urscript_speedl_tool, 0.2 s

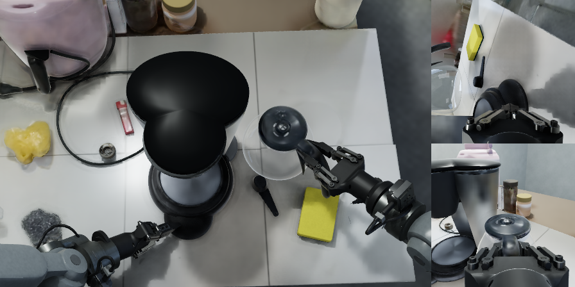R 177 1065 383, -64 38 66, 72 -1 70, 29. L -82 1217 263, 73 54 42, -41 84 -35, 0. Camera 1244, 0 94 35, 100 0 0

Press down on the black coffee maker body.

speedl(in_tool([-0.016, -0.091, -0.051, 0.27, 0.02, -0.11]), a=5) # right
rq_move(255) # right
speedl(in_tool([0.000, 0.000, 0.000, 0.00, 0.00, 0.00]), a=5) # left
rq_move(255) # left
